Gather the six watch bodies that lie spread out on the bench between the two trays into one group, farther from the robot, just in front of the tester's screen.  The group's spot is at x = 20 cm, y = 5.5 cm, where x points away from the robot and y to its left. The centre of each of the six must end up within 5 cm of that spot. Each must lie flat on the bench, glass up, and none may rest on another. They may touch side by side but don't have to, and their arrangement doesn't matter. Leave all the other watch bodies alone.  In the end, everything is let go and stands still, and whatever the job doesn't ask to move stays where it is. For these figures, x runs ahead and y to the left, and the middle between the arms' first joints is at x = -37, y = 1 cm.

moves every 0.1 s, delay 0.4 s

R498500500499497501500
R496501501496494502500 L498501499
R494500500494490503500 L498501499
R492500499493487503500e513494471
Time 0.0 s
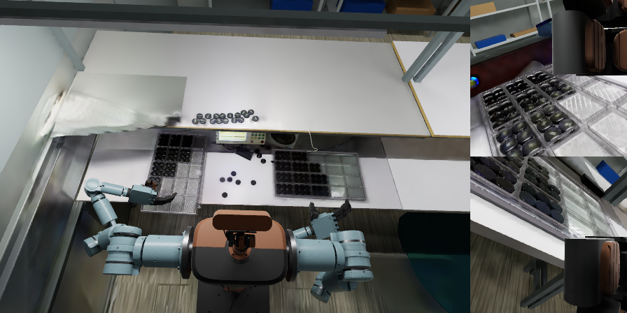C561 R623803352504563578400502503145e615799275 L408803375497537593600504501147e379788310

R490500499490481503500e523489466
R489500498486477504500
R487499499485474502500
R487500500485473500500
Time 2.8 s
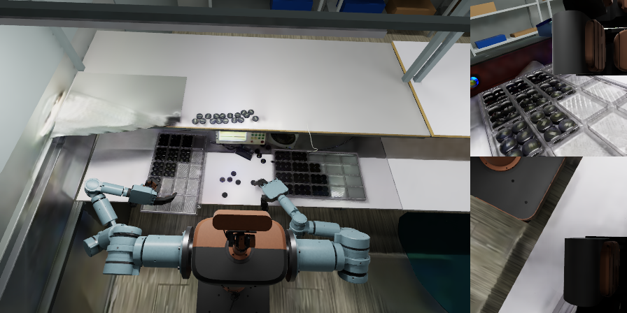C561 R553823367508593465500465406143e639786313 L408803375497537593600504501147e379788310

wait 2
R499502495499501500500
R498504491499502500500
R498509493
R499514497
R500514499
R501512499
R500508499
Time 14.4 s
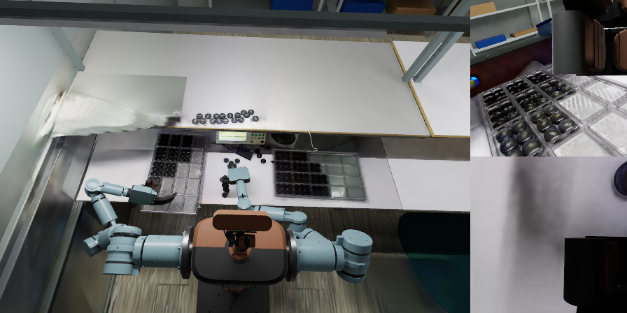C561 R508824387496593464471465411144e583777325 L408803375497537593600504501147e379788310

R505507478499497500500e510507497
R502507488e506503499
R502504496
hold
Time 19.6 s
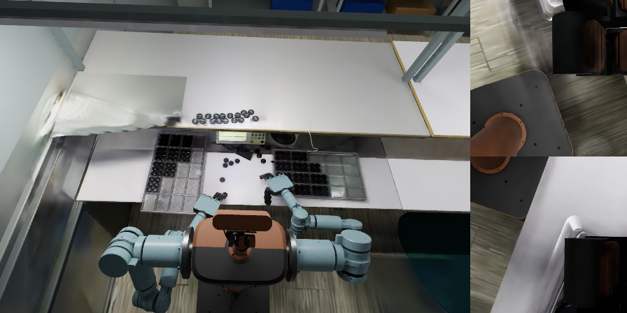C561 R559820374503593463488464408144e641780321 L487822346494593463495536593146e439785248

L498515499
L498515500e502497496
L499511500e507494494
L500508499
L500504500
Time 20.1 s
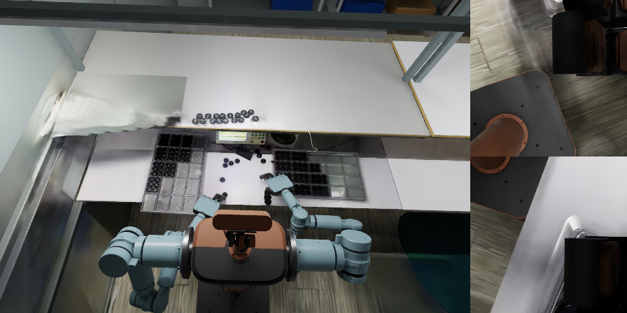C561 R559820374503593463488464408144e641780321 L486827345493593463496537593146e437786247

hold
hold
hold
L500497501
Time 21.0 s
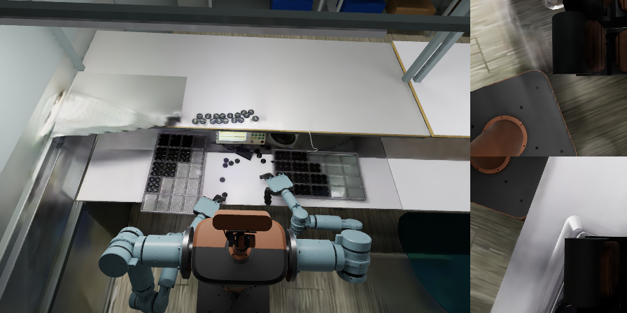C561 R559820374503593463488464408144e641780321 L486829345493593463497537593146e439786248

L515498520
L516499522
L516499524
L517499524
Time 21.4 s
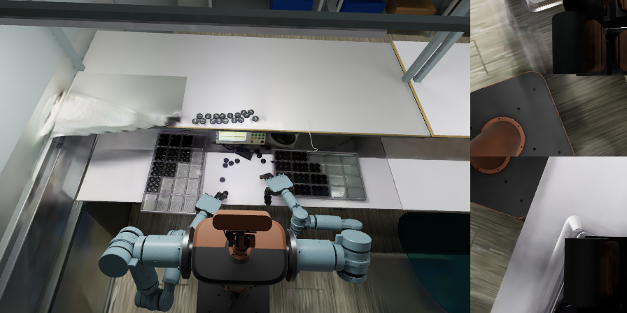C561 R559820374503593463488464408144e641780321 L489828350494593463497537593146e445785251

L517499524
L516499524
L516499523
L516499523
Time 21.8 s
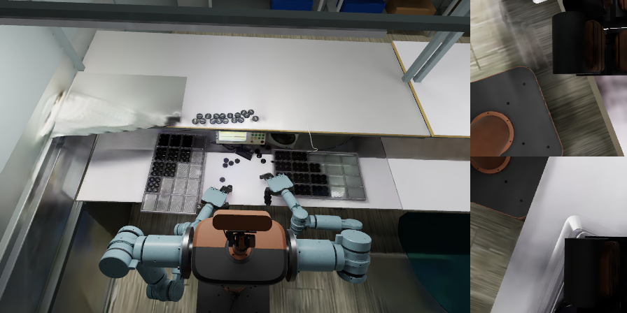C561 R559820374503593463488464408144e641780321 L496828360494593463497537593147e453785260

L514500519
L511500517
L507500512e499503513
L505499508e497504509
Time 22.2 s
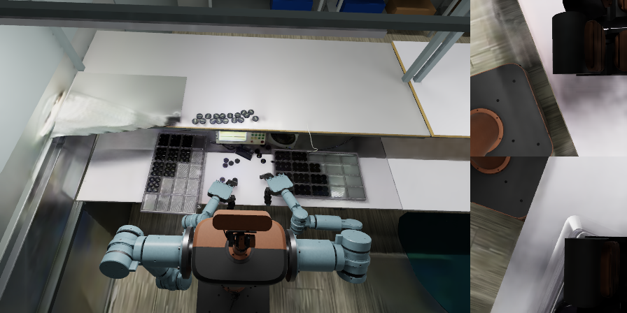C561 R559820374503593463488464408144e641780321 L503828370494593463497537593147e459784269

L502500504
hold
hold
hold
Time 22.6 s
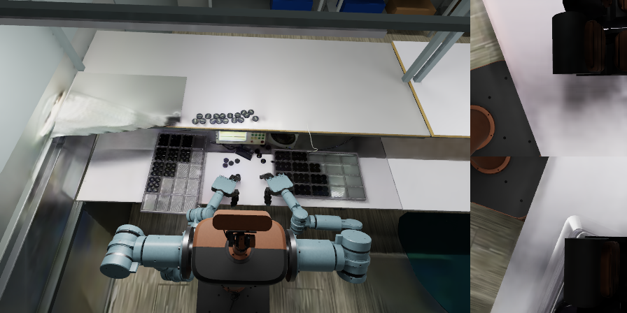C561 R559820374503593463488464408144e641780321 L506828375494593463496537593147e462784275

L496495497
L492490494
L477489489500498500500
L463490486500497500500
L457495487501497500500
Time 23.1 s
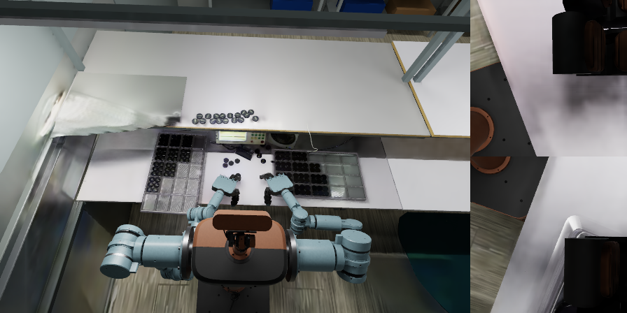C561 R559820374503593463488464408144e641780321 L506828375494593463496537593147e461785275

L456502488500497500500
L470506491
L483508496
L492506498
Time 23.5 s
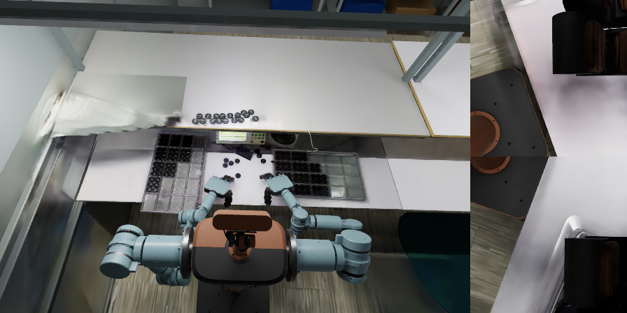C561 R559820374503593463488464408144e641780321 L493823370495593464494536593147e456787270

L498502500e502498498
Le504498498
hold
hold
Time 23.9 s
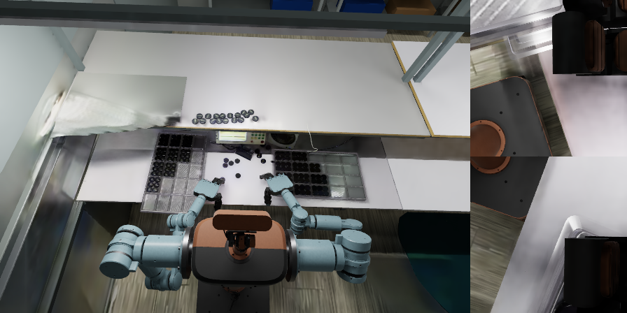C561 R559820374503593463488464408144e641780321 L484826368495593463492536593147e448791267

hold
hold
hold
L500503500
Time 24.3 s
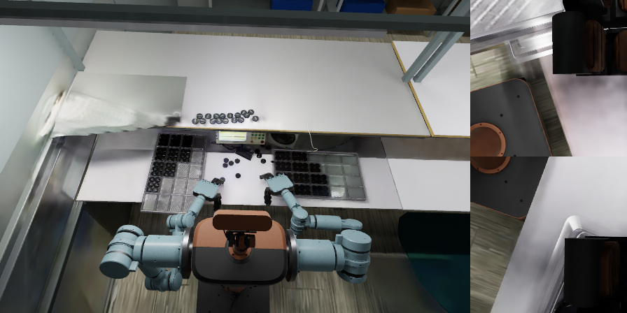C561 R559820374503593463488464408144e641780321 L484826368495593463492536593147e449791267

L500507500
L502505504
L503503508
L506500512
L509499514
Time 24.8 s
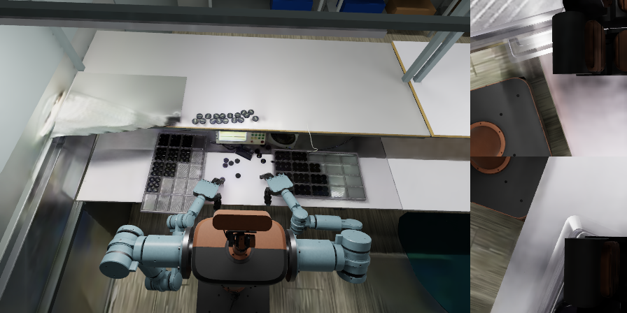C561 R559820374503593463488464408144e641780321 L484827368495593463492536593147e449791267

L512498518
L515499521
L516499523
L515499523
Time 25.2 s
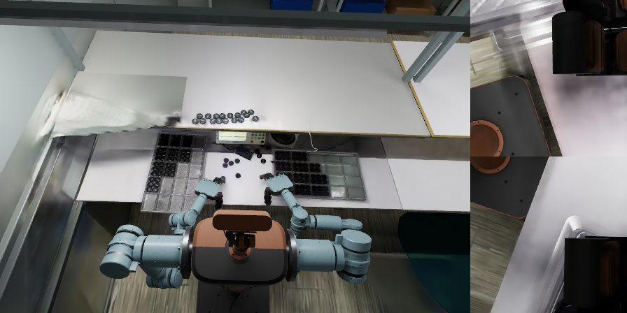C561 R559820374503593463488464408144e641780321 L487828372496593463493537593147e451791271

L513500520
L511500516
L508500511
L505500508
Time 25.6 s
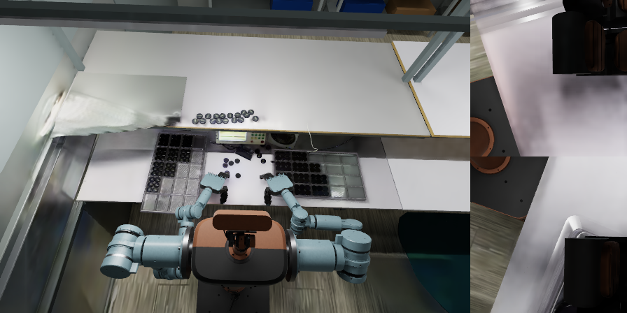C561 R559820374503593463488464408144e641780321 L493828381496593463492537593147e456789279

L502500504
hold
hold
hold
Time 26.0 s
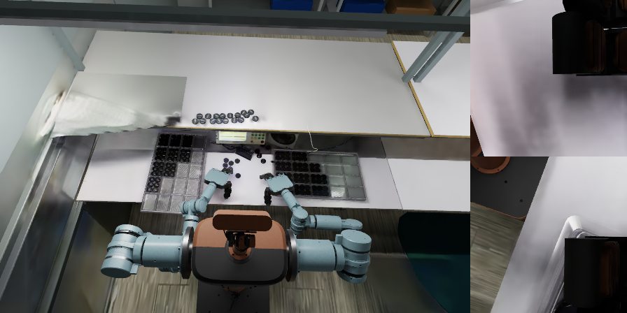C561 R559820374503593463488464408144e641780321 L497829386496593463492537593147e458788284

R493500500500501500500 L496495498
R486501499500503499500 L493490495
R469502497500506500500 L479485490500502500500
R455503496500508501500 L466481487500504500500
R442504495500511500500 L453480486501505501500
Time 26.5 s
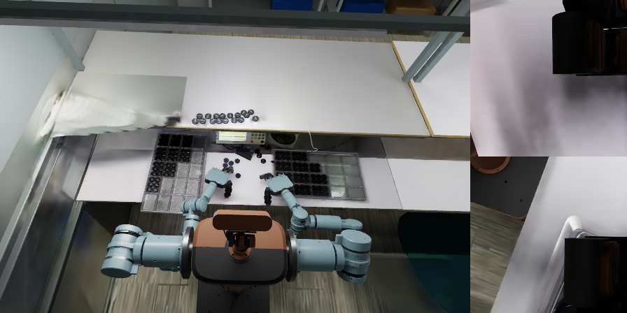C561 R557820374502593463488464408144e638781322 L496828386495593463493537593147e457789285

R432505494500513500500 L445481485501506500500e453523504
R437506494500511501500 L447484487501505501500
R447506495500510500500 L451488489500504502500
R466507497500506499500 L467491493500503501500
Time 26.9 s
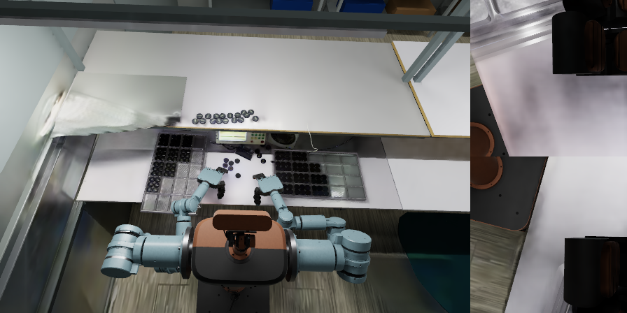C561 R541822374498593463475464410144e618784324 L483820381494593463498537593147e449793284

R479506498501503500500 L479495497501502501500
R492504499 L491498499
L497500500
hold
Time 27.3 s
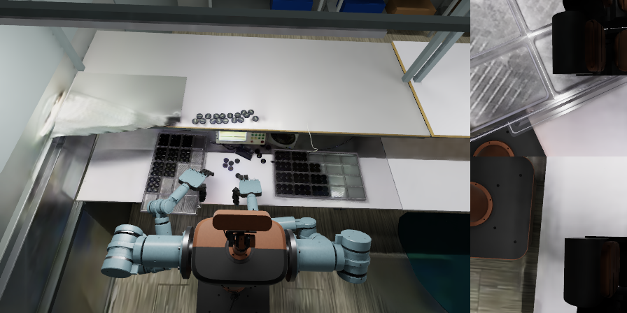C561 R518824372492593465463464414144e591784322 L463815376490593464503537593147e434800286

hold
hold
hold
R501503501
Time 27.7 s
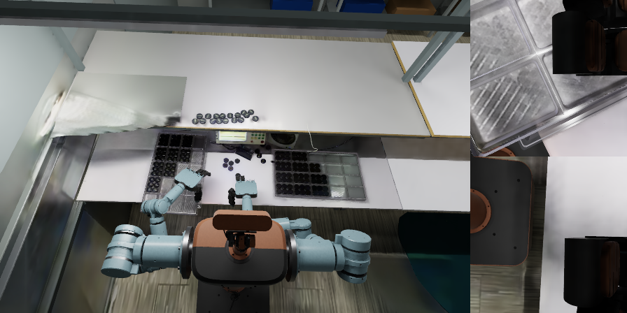C561 R517826372492593465461465415144e587783321 L462814376490593464505536593147e430801287

R500507501
R499506505
R500503509
R499500513500499500500
R497498517500498500500
R496499522500498500500
R495500527500498500500
R495500524
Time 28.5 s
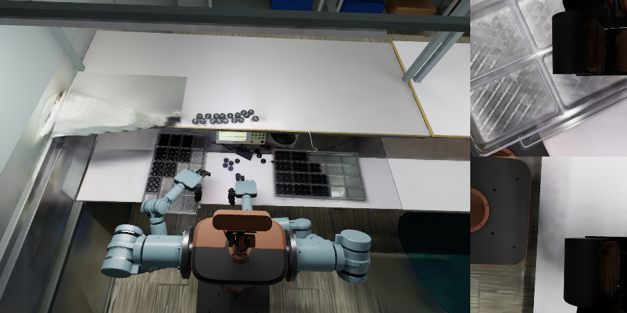C561 R517828375492593465461465415144e587782322 L462814376490593464505536593147e430801287

R495500520500499500500
R496500514
R497500510
R498500504
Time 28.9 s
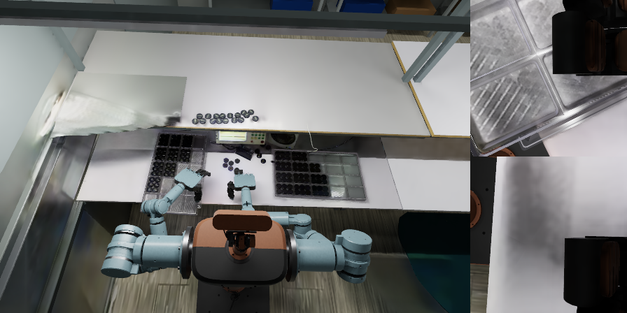C561 R515828386493593464463465414144e586779325 L462814376490593464505536593147e430801287

hold
hold
hold
R503496498
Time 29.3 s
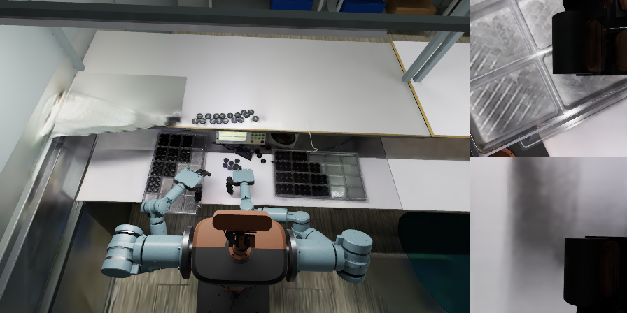C561 R514829390494593464464464414144e584777327 L462814376490593464505536593147e430801287

R507492495500499500500
R519490490500496500500
R532489487500494500500
R543490483500492501500
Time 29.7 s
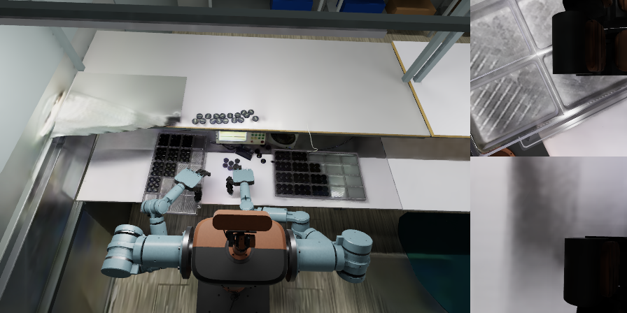C561 R513828389493593464465464414144e587777327 L462814376490593464505536593147e430801287

R554492483500492501500
R559494483500492500500
R559495484500491500500
R552496487499492500500
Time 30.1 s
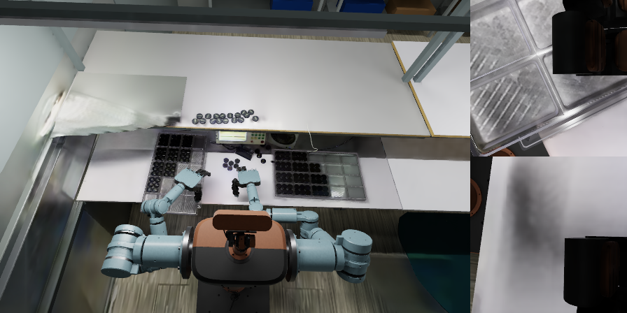C561 R526823384497593464473465411144e602781328 L462814376490593464505536593147e430801287

R546499491499494499500
R531499494500496500500
R520500496
R509500497
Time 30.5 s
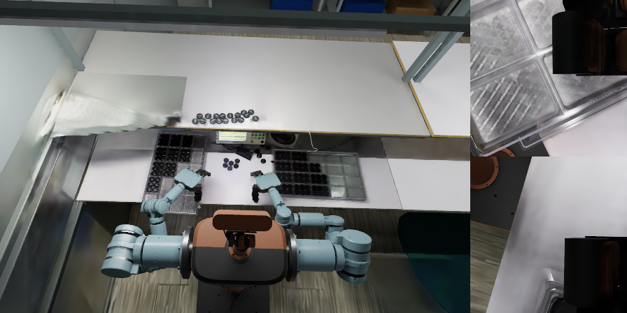C561 R550820377502593464484465408144e628783324 L462814376490593464505536593147e430801287

R502500499
hold
hold
hold
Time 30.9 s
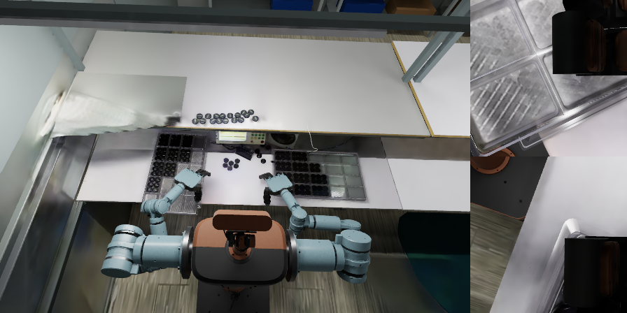C561 R559820374503593463487464408144e640781320 L462814376490593464505536593147e430801287

hold
hold
hold
hold
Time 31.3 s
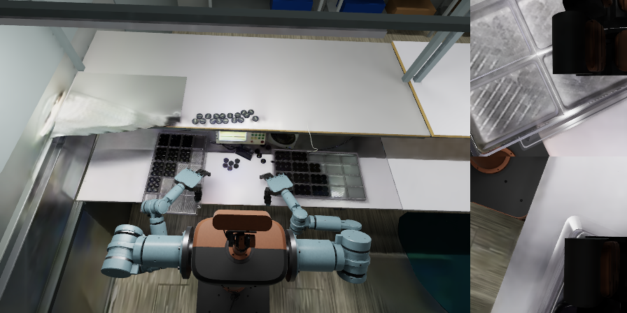C561 R559820374503593463488464408144e641781320 L462814376490593464505536593147e430801287

hold
hold
hold
hold
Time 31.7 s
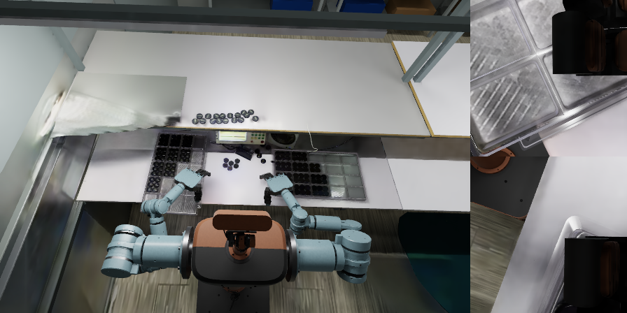C561 R559820374503593463488464408144e641781320 L462814376490593464505536593147e430801287

hold
hold
hold
hold
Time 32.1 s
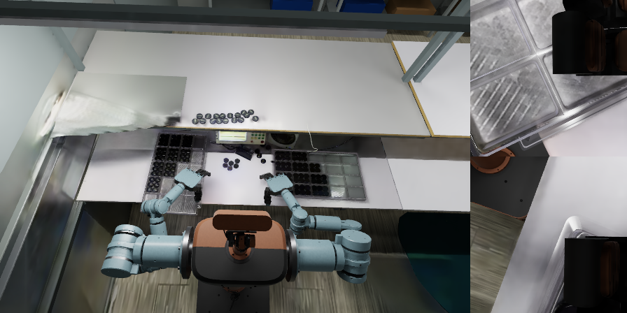C561 R559820374503593463488464408144e641781320 L462814376490593464505536593147e430801287

done
